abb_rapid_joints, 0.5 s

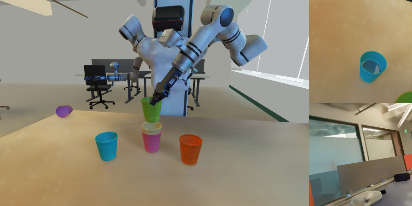R joints -77 107 -106 -66 -145 77 209, -57 -549 230, 63 -77 2, -76 -63 -17, 63. L joints -57 -103 97 85 112 86 -165, 361 -41 207, 9 -59 -80, -93 -33 14, 2. Camera 835 38 341, -95 -15 -28, -15 99 0
T_ROB_R: MoveAbsJ [-76.7,106.5,-105.9,-66.4,-144.8,76.7,208.9], vmax, fine, tool0;
T_ROB_R: g_MoveTo 63.3;
T_ROB_L: MoveAbsJ [-56.8,-103.0,96.6,84.8,111.8,86.4,-165.2], vmax, fine, tool0;
T_ROB_L: g_MoveTo 2.5;

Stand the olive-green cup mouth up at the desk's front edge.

T_ROB_R: g_MoveTo 63.9;
T_ROB_L: MoveAbsJ [-50.3,-98.9,94.4,96.4,108.5,91.5,-168.8], vmax, fine, tool0;
T_ROB_L: g_MoveTo 0.0;
